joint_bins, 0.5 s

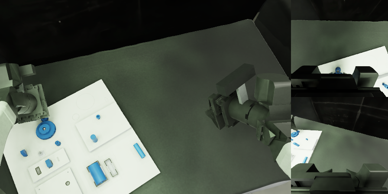R joints -13 73 49 -21 -25 -23, 331 -268 134, 72 27 -64, 35 -94 0, 48. L joints -2 128 106 -43 0 0, 493 235 46, 41 -1 -91, -3 -100 -1, 38. Camera 140 -7 754, 41 -12 -90, -29 -96 0

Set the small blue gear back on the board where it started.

128 128 128 128 128 128 164 128 131 124 135 128 128 128
